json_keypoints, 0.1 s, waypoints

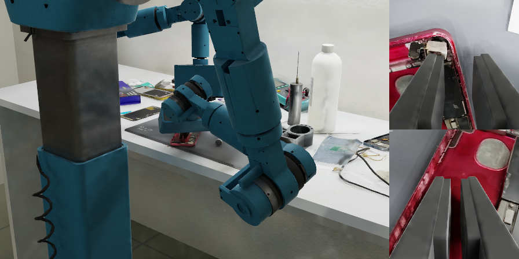R 347 13 17, 51 58 -63, 75 -66 0, 5. L 427 13 31, -13 -12 -98, 27 -96 8, 14. Camera -682 -830 512, 74 58 -34, 62 -79 0
{"right": {"points": [286.4, -56.6, 93.5, 338.2, 21.4, 17.5, 356.8, 5.1, 17.4]}, "left": {"points": [442.4, 28.0, 149.5, 431.2, -2.8, 32.8, 422.1, 29.5, 30.0]}}

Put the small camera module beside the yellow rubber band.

{"right": {"points": [286.7, -55.8, 94.4, 337.8, 21.9, 17.6, 356.6, 5.4, 17.4]}, "left": {"points": [440.1, 28.1, 151.7, 433.4, -0.8, 34.2, 425.4, 32.2, 31.5]}}
